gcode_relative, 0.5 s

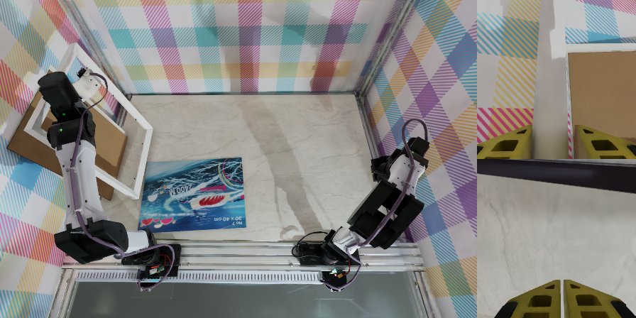R 261 -489 107, 37 -5 -93, -93 -10 -36, 0. L 363 496 447, 72 66 -19, -2 -26 -97, 27. Camera -167 -23 960, 50 3 -86, 0 -100 -3

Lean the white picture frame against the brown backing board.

T2 G91 G1 X1.1 Y41.7 Z-29.1 A1.4 B2.6 C0.2 S0.0
